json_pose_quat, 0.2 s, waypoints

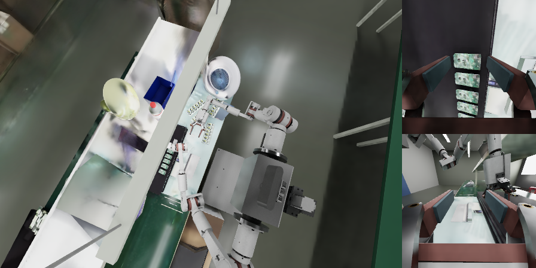R 439 -205 179, 0 100 1, 100 0 0, 59. L 573 -78 85, 22 -12 -97, -98 -3 -22, 65. Camera 292 60 1418, 8 -23 -97, -93 -36 0
{"right": {"position": [0.439, -0.205, 0.179], "rotation": [0.502, -0.498, -0.498, -0.502], "gripper": 0.059}, "left": {"position": [0.573, -0.078, 0.085], "rotation": [0.036, -0.707, 0.696, -0.122], "gripper": 0.065}}

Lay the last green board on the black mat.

{"right": {"position": [0.437, -0.202, 0.178], "rotation": [0.503, -0.497, -0.499, -0.501], "gripper": 0.060}, "left": {"position": [0.561, -0.070, 0.108], "gripper": 0.069}}
